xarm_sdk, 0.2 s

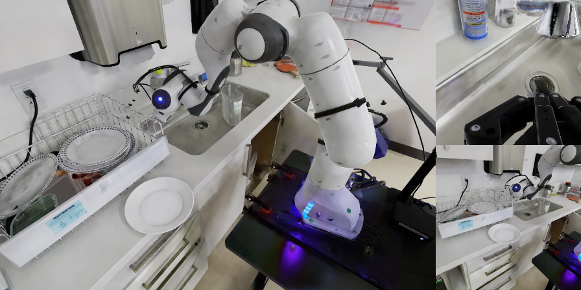R 727 -85 118, 50 -69 -52, -77 -63 9, 0. Camera -15 604 686, 45 -62 -64, -81 -59 0
arm.set_servo_cartesian([726.7, -84.9, 118.3, 169.6, -58.2, -42.1])
arm.set_gripper_position(2)

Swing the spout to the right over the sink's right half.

arm.set_servo_cartesian([753.2, -70.6, 130.6, 173.0, -56.8, -37.9])
arm.set_gripper_position(0)
